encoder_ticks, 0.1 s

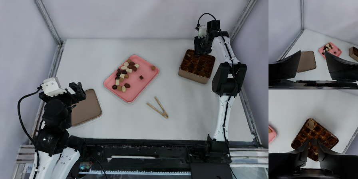R joints -4 137 128 -49 -10 -13, 567 -320 108, 53 14 -83, 23 -97 -2, 25. L joints -15 17 36 -24 -27 -13, 213 324 296, 97 22 -7, 23 -95 21, 90. Camera -178 35 946, 51 2 -86, 2 -100 -1
2005,3612,3505,1493,1935,1894,25,1877,2237,2453,1778,1736,1896,90

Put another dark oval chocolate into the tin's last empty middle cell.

2004,3607,3488,1508,1932,1895,6,1877,2237,2453,1778,1736,1896,90
